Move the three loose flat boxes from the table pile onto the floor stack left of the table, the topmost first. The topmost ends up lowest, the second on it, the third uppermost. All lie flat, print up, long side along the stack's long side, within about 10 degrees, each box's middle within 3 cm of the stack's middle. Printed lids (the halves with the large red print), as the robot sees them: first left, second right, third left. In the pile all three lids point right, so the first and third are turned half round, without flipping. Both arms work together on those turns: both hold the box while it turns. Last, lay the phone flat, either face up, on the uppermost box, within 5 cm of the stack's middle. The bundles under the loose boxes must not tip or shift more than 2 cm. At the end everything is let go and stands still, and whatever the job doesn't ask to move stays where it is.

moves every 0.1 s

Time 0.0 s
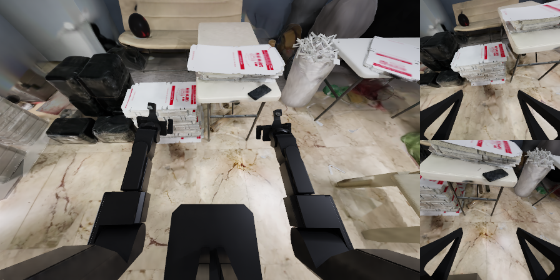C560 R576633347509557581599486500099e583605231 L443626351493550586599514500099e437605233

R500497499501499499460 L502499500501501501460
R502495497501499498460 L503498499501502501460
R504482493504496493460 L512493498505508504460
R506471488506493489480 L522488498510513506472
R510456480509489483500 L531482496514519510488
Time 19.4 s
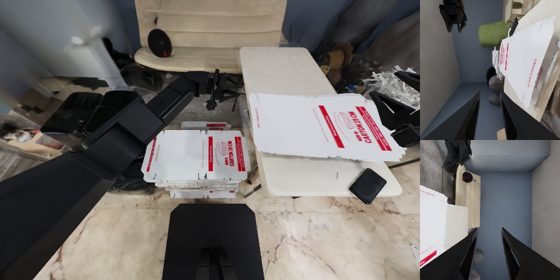C561 R589547306458501591499400500043e636554191 L529585346599507488493600502035e433577290

R502528501e512537506 L502530499e488545510
R501527501e512534506 L502528498e488543510
R502529501e512537506 L502531499e488546510
R502527501e512535506 L502528498e488543510
R502530501e512538506 L502533499e488547510
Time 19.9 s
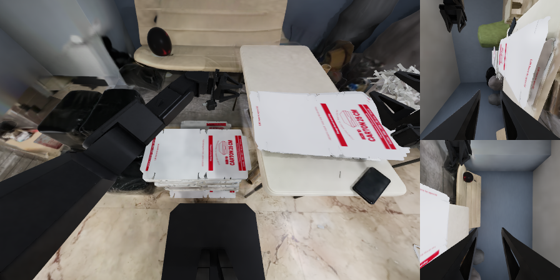C560 R588545311457501590499400500043e637553196 L528584350599507489493600501035e432575293

R502528501e512535506 L502529498e488544510
R502524501e512532506 L502526499e487541510
R502529501e512537506 L502530498e487545510
R501527500e512534505 L501528498e487543509
R502530501e512538506 L501531499e487546510
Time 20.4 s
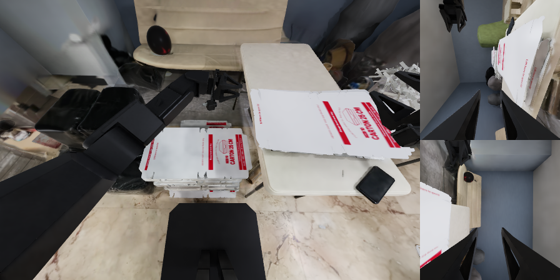C560 R589546307458501591499400500043e636553191 L528584346599507488493600501035e433576290

R502527501e512535506 L502528498e487543510
R502530501e512538506 L502532499e487547510
R502527501e512535506 L502529498e487544510
R502525501e512532506 L502526499e487541510
R502528501e512536506 L502530498e487545510
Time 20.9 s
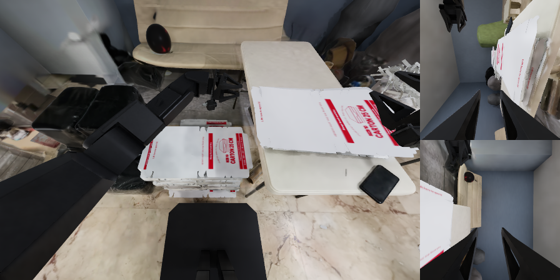C560 R590545308457501590499400500043e638553193 L529584347599507489493600501035e434575290

R501527500e512534505 L501527498e487543509
R502530501e512538506 L501531498e487546510
R501527500e512535506 L502528498e487543510
R502530501e512538506 L502532498e487547510
R502528501e512535506 L502528498e487544510
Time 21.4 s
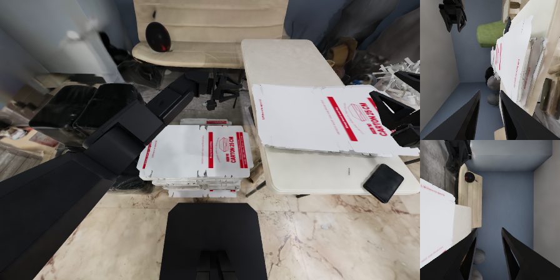C561 R590545307457501590499400500043e638552191 L530583346599507488493600501035e434575290

R502524501e512532506 L502526498e487541510
R502529501e512536506 L502529498e487545510
R501527500e512534505 L501527498e487543509
R502530500e512538505 L501531498e487546510
R501527500e512535506 L502528498e487543510
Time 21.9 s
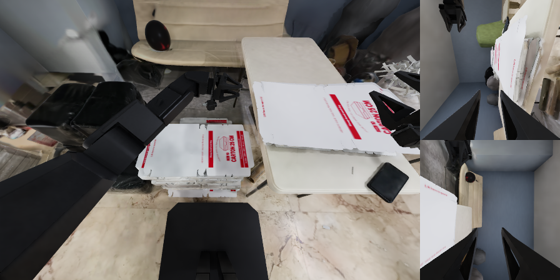C560 R587545309457501590499400500043e635553193 L527584349599507488493600501035e431575292

R502531501e512538506 L502532498e487547510
R502528501e512535506 L502529498e487544510
R502525501e512532506 L502526498e487541510
R502529501e512536506 L502529498e487545510
R501527500e512534505 L501527498e487543509
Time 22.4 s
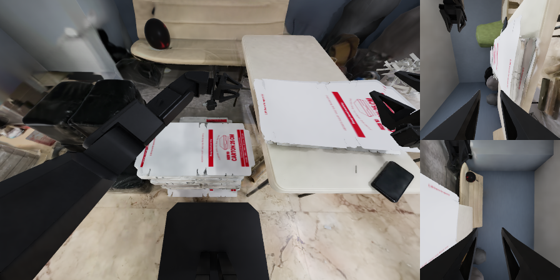C561 R587545315456501590499400500043e637552200 L526583353599507490493600501035e432574295

R502530500e512538505 L501531498e487546510
R501527500e512535506 L501528498e487543510
R502530501e512538506 L502532498e487547510
R502528501e512535506 L502529498e487544510
R502524501e512532506 L502526498e487541510
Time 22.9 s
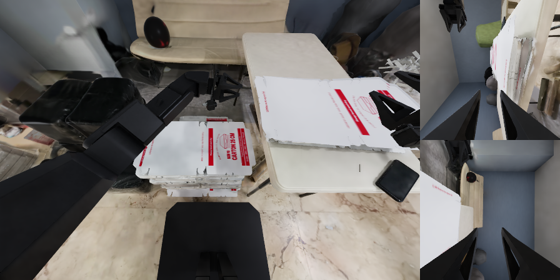C560 R591546310456501590499400500043e640553195 L530585348599507490493600501035e435576291

R502529501e512536506 L502529498e487545510
R501527500e512534505 L501527498e487543509
R502530500e512538505 L501531498e487546510
R501527500e512535506 L501528498e487543510
R502531501e512538506 L502532498e487547510
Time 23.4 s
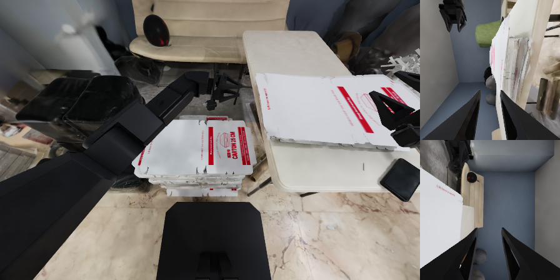C561 R587543308457501590499400500043e635550192 L527582347599507489493600501035e432573290

R502527501e512535506 L502529498e487544510
R502524501e512532506 L502526498e487541510
R502528501e512536506 L502529498e487545510
R501526500e512534505 L501527498e487543509
R501524500e512532505 L501525499e487540510
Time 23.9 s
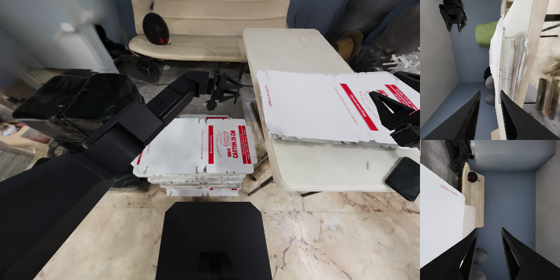C560 R589544310457501591499400501043e637551194 L528582349599507489493600501035e433574292

R501522500e512530506 L501523498e487538510
R502521500e511529505 L501521498e487537509
R502520500e511527505 L502519497e489536509
R500520500e511526505 L501519498e489534509
R499521500e510525505 L501519498e489532509
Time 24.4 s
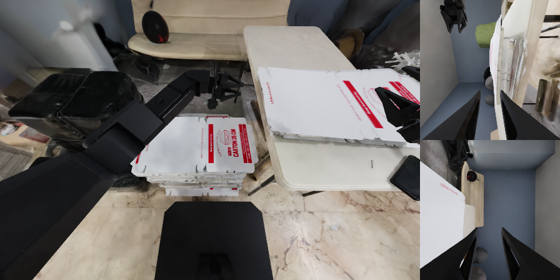C559 R589543312459500591500400500043e636551196 L529582350599506488494600500035e432575295

R499521499e509525504 L499519499e489531509
R499521499e508524503 L498520499e489530507
R499522499e508523503 L498520500e489529507
R499523499e507523502 L498521499e491528506
R499523499e506523502 L498520499e491528505
